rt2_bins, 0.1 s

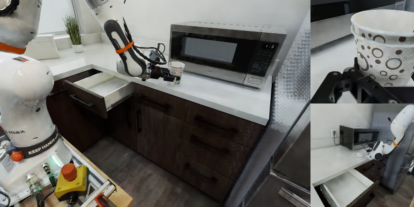R 700 -93 53, 75 -62 -23, -64 -77 -2, 72. Camera -44 -509 405, 66 51 -55, 62 -78 2

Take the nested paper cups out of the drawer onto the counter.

0 128 128 128 128 128 128 0
